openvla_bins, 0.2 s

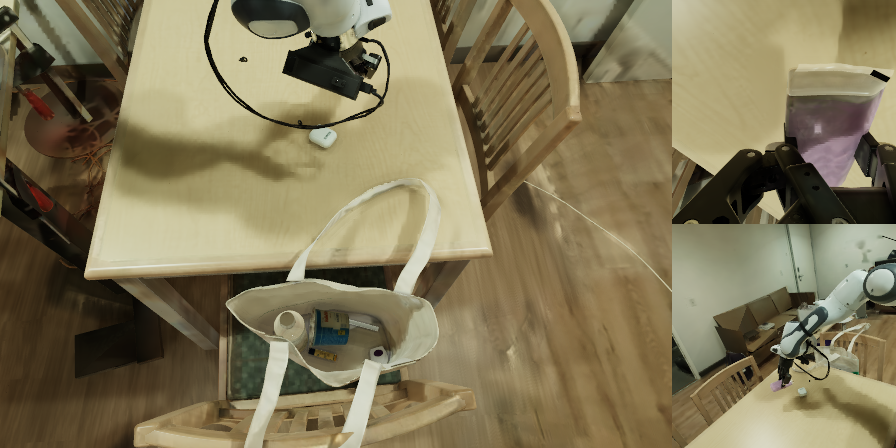R 29 -306 870, 16 10 98, -90 -39 19, 45. Camera 740, 1 -46 -89

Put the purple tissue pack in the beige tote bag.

128 130 127 128 129 129 11
